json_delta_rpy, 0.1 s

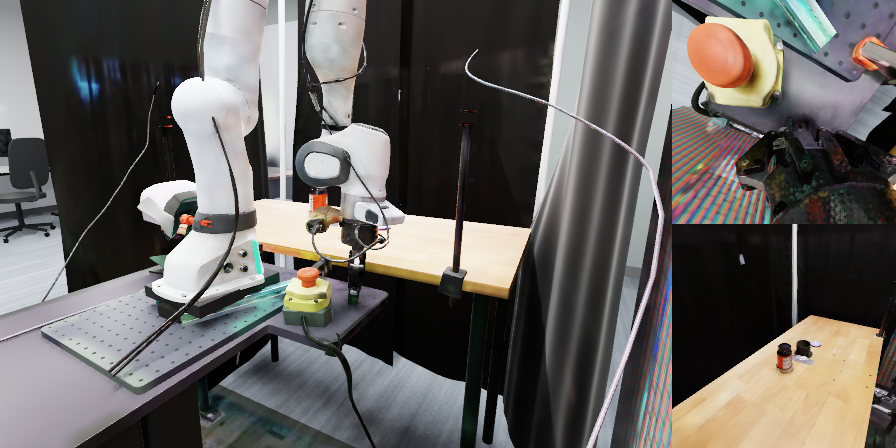R 124 -230 0, -5 6 -100, 87 49 -1, 31. Camera -517 -625 339, 80 55 -24, 57 -82 0

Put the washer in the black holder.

{"arm": {"position": {"x": 0.4, "y": 0.0, "z": -0.1}}}
